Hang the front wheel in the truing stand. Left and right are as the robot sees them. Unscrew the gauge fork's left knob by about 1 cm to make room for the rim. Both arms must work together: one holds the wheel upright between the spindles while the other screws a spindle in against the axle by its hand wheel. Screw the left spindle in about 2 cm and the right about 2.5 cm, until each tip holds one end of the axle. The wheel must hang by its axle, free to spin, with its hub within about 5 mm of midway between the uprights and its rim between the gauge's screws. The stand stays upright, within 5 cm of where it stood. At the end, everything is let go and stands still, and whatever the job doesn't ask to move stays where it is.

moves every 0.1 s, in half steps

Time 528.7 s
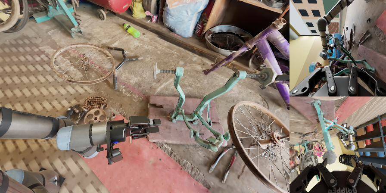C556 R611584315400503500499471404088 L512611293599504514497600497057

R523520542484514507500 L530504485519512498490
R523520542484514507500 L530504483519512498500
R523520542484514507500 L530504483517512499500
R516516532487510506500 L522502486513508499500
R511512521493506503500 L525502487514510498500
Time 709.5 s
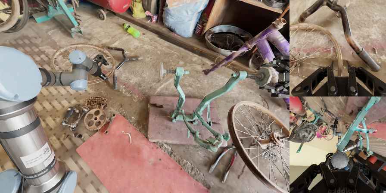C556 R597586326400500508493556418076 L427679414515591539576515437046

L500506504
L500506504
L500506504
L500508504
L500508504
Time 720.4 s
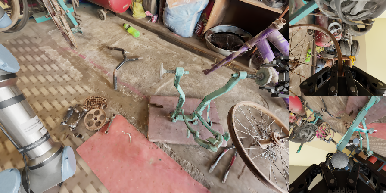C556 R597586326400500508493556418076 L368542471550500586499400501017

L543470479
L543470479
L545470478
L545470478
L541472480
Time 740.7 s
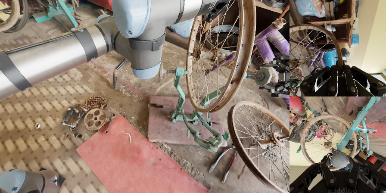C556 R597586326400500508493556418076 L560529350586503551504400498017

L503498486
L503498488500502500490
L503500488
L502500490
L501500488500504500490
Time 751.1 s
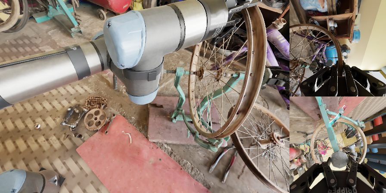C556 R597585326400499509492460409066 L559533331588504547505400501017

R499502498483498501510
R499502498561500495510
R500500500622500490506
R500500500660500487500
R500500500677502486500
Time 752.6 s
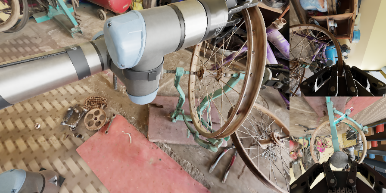C556 R597585326400499509492474404065 L559534331588504547505400501017

R500502500397498510512
R499500498483498501512
R499500498561500495512
R500500500622500490507
R500500500660502487500
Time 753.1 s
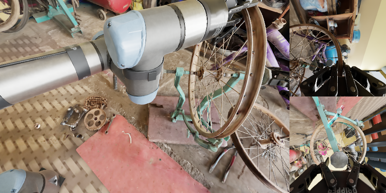C556 R597585326400499508493470405076 L559534331588504547505400501017

R500500500679502485500
R501502502689502483500
R501502502647500486460
R501502502603500490460
R500500500516500497460
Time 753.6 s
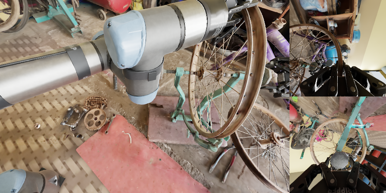C556 R597586326400500508493544411069 L559534331588504547505400501017

R499498498439500505490
R499498498378500510460
R499498498341500515460
R499498498322500517460
R499498498313500516490
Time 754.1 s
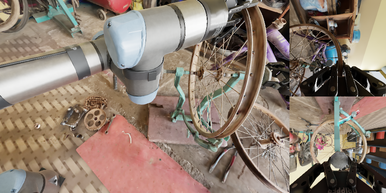C556 R597586326400499508492489401062 L559534331588504547505400501017

R500498500359498512514
R500498500403498508514
R500498500489498500514
R500498500566500495514
R500498500624500489510
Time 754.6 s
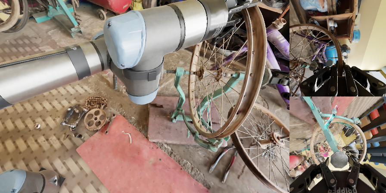C556 R597585326400499508493456410076 L559534331588504547505400501017

R500500500662500486500
R500502500679502485500
R500502500687502484500
R500502500648500488500
R500500500607500490500
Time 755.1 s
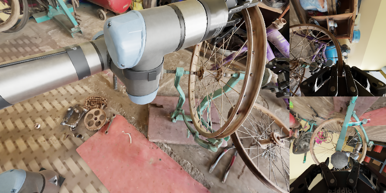C556 R597586326400500508492536407076 L559534331588504547505400501017

R500500500567500495500
R500500500536500497500
R500500500515500500460
R500500500502500499460 L500500500501500497490
R500502500451500504460
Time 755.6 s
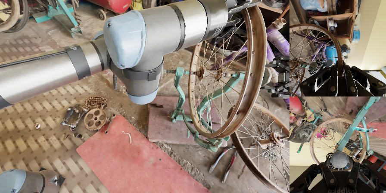C556 R597585326400499508493555417071 L559533331588504547504400500017

R500502500403500508490
R498502501359500512460
R498502501332500515460
R498502501317500517460
R498502501308500516490
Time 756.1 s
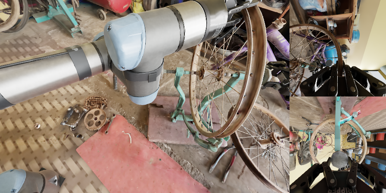C556 R597585326400499508492492401066 L559533331588503547503400500017

R498502501351498513514
R500502500395498509510
R499502498479498503510
R499502498559500494510
R500500500620500489506
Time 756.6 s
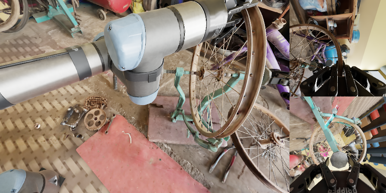C556 R597585326400499508493457410076 L559534331588503547503400500017

R500500500658502488500
R500498500677502486500
R499498498687502484500
R500498500645500487460
R501502502603500490460
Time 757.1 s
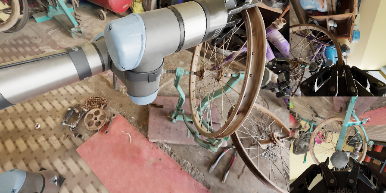C556 R597586326400499508492535407076 L559534331588503547504400500017

R500502500517500499460
R500500500439500505490
R500498500378500510460
R500498500338500514460
R500498500321500515460
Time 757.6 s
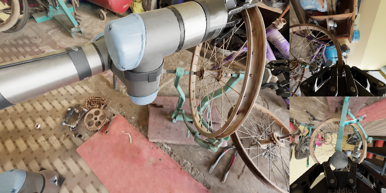C556 R597586326400499508492509401063 L559534331588503547504400500017

R500498500311500517490
R500498500352500512514
R500498500395500509513
R500498500481500502513
R500498500561500495513
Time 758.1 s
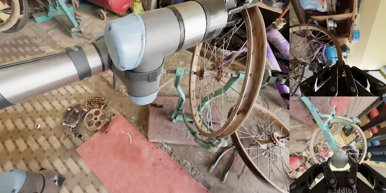C556 R597585326400499508493450414072 L559534331588503547504400500017

R499498498622500490510
R500498500660500487500
R500500500677500486500
R500502500685502484500
R498502501643502488460
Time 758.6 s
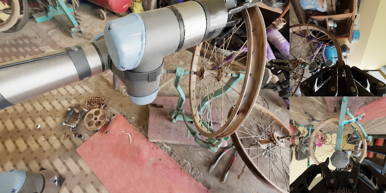C556 R597585326400499508492514401076 L559533331588503547503400500017

R498502501599502492460
R498502501513500499460
R500500500437500506490
R500498500376500511460
R500498500340498513460
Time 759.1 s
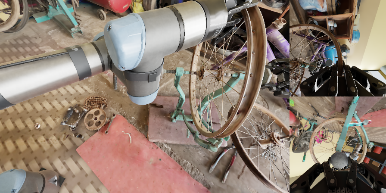C556 R597586326400499508492525404064 L559533331588503547503400500017

R500498500321498515460
R498498501310498515490
R498498501352498512514
R500498500395500509513
R500498500481500502513
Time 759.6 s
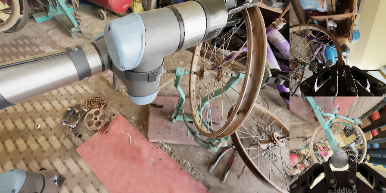C556 R597585326400499508493451413066 L559533331588503547503400500017

R499498498559500494513
R499498498622500488509
R499498498657500486500
R499498498677502486500
R499498498685500484500
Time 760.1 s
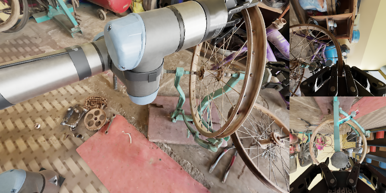C556 R597586326400500508492505400077 L559533331588503547503400500017

R499498498646500489500
R500500500605500491500
R500500500567500495500
R501502502536500497500
R501502502517500499500
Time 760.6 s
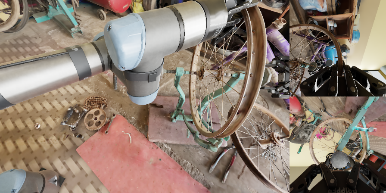C556 R597585326400500508493555417077 L559533331588503547503400500017

R500502500506500499500
R500502500500500500460
R500500500494500501460 L500500500
R500500500445500504460
R500500500399500509490
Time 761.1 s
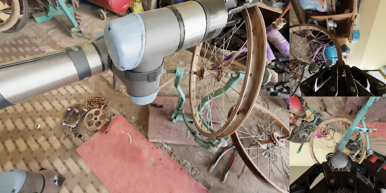C556 R597586326400500508493555417066 L559533331588503547503400500017

R498500501357500512460
R498500501329500514460
R498500501317500515460
R498500501308498516490
R498500501349500514514
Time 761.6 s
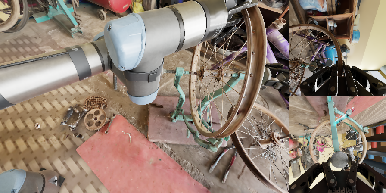C556 R597585326400499508492477403066 L559534331588503547503400500017

R500500500390500509510
R499500498477500501510
R499500498555500496510
R499498498620500489507
R499496498657500486500
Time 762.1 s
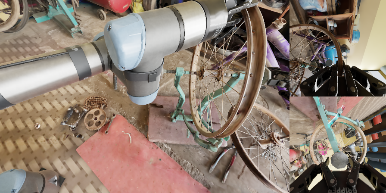C556 R597586326400499508492471405076 L559534331588503547503400500017

R499496498677500486500
R499496498685500484500
R499496498641500488460
R500498500599500492460
R500500500513500499460
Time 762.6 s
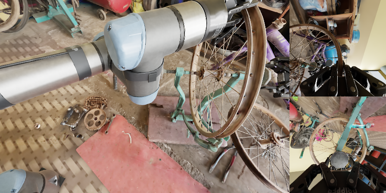C556 R597586326400500508493546411069 L559534331588503547503400500017

R498500501435500507490
R498500501374500511460
R498500501338500514460
R498500501319500516460
R498500501310498515490
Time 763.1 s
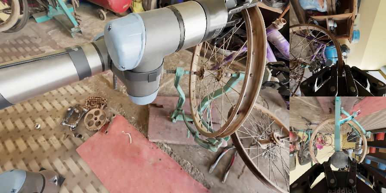C556 R597585326400499508492492401062 L559534331588503547503400500017

R500500500352498512515
R500500500395498509515
R499500498481500502515
R499500498559500494515
R500500500620502489510
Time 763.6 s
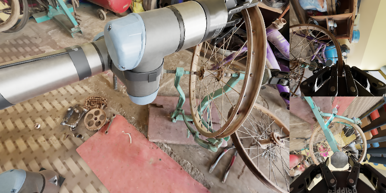C556 R597585326400499508493458410077 L559534331588503547503400500017

R500500500657502486500
R500496500677502486500
R499496498685500484500
R499496498643500488460
R500498500599500492460
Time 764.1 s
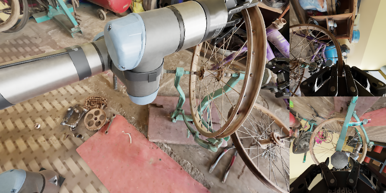C556 R597586326400499508492537407076 L559534331588503547503400500017

R500500500513500499460
R500500500435500507490
R500500500376500511460
R500500500338500514460
R500500500319498516460
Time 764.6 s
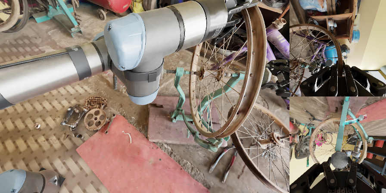C556 R597585326400499508492509401065 L559533331588503547503400500017

R500500500310498515490
R500500500352498512514
R500500500395498509512
R499500498481500502512
R499500498559500494512
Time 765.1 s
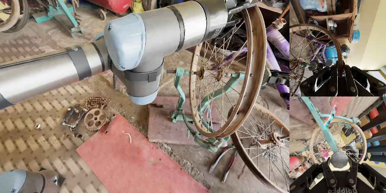C556 R596585326400499508494450413073 L559533331588503547503400500017

R500500500620502489507
R500500500657502486500
R499496498677502486500
R499496498685502484500
R499496498646500489500
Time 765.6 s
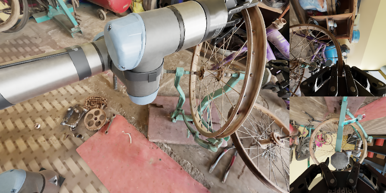C556 R596586326400499508492522403076 L559533331588503547503400500017

R500496500605500491500
R500498500567500495500
R500500500536500497500
R500500500513500499460 L502498499
R500500500500500500460 L501498497499498503490
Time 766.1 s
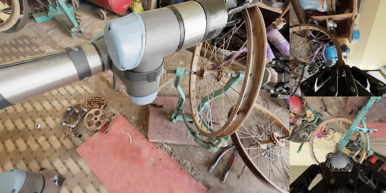C556 R596586326400499508493556417076 L559533331588503547503400500017

R500500500449500503460
R500500500401500508490
R500500500359500512460
R498500501330500515460
R498500501315500516460
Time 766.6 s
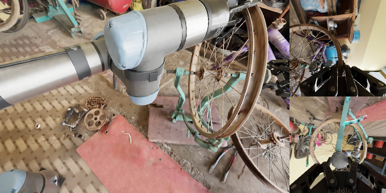C556 R596586326400499508492510401066 L559533331588504548504400501017

R498500501308500516490
R500500500351500513514
R500500500393500510511
R500500500478500501511
R500498500557500495511
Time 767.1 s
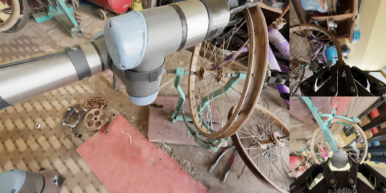C556 R596585326400499508493449414069 L559533331588504548505400501017

R500498500620500489507
R499496498657500486500
R499496498677500486500
R499496498685500484500
R499496498641500488460
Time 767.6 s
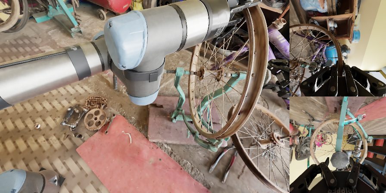C556 R596586326400500508492523403076 L559533330588504548505400501017

R499498498599500492460
R500500500513500499460
R500500500435500507490
R500500500374500511460
R498500501338500514460
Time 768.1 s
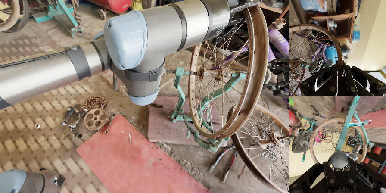C556 R596585326400499508492526404062 L559533331588504548504400501017

R498500501319500516460
R498500501310498515490
R500500500352498512515
R500500500395500509515
R499500498479500503515
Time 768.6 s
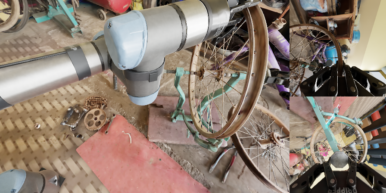C556 R596585326400499508493452413064 L559533331588504548504400501017

R499500498557500495515
R499500498620500489510
R500500500657500486500
R500500500676500484500
R499498498685500484500
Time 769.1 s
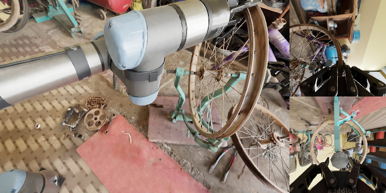C556 R596586326400500508492507401076 L559533331588504548504400501017

R499496498641500488460
R499496498595500493460
R499496498509500500460
R499498498433500505490
R498500501371500510460
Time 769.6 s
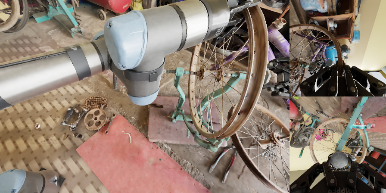C556 R596586326400499508493539408065 L559533331588504548505400501017

R498500501335500513460
R498500501319500516460
R498500501310500515490
R498500501351500513514
R498500501393500510511
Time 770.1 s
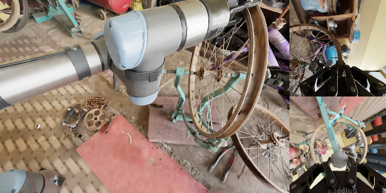C556 R596585326400499508493461408065 L559533331588504548505400501017

R499500498479500503511
R499500498559500494511
R500500500620500489507
R500500500657500486500
R499498498677500486500
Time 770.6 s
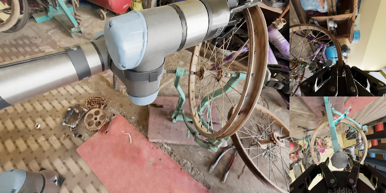C556 R596586326400499508492488401076 L559533331588504548505400501017

R499496498685502484500
R499496498646500489500
R499498498603500492500
R500498500566500495500
R500500500534500498500
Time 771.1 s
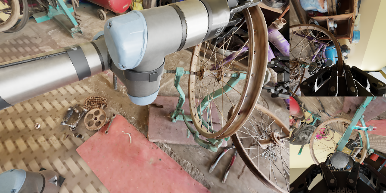C556 R596586326400499508493553415076 L559533331588504548505400501017

R500500500514500498500
R500500500502500499460 L499502503
R500500500496500500460 L499502503501502497490
R499498498447500504460
R499496498401500508490
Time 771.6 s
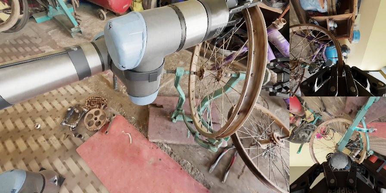C556 R596586326400500508493551414065 L559533331588504548504400500017

R499496498359500512460
R497496499332500515460
R497496499317500515460
R498496501308500516490
R498496501351500513514
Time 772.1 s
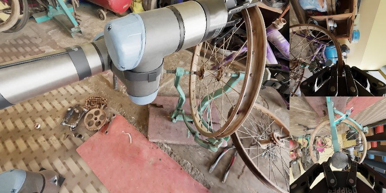C556 R596586326400499508493475403065 L559533331588503547503400500017

R500496500395500509512
R500496500479500503512
R500496500559500494512
R500498500620502489507
R500500500657502486500
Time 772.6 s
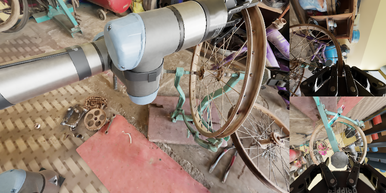C556 R596586326400499508493471405077 L559533331588503547503400500017

R499498498677502486500
R499498498685502484500
R500498500641500488460
R500498500599500492460
R500498500513500499460
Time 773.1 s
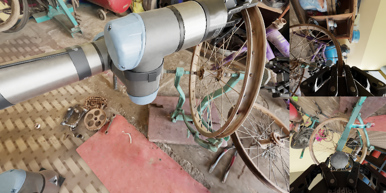C556 R596586326400500508493545411069 L559534331588503547504400500017

R500500500437500506490
R500500500376500511460
R500500500338500514460
R500500500319500516460
R500500500311498517490
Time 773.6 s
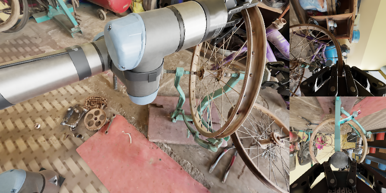C556 R596585326400499508492492401062 L559534331588503547504400500017

R500500500352500512514
R500500500395498509514
R500500500481500502514
R499500498559500496514
R500500500620500491510
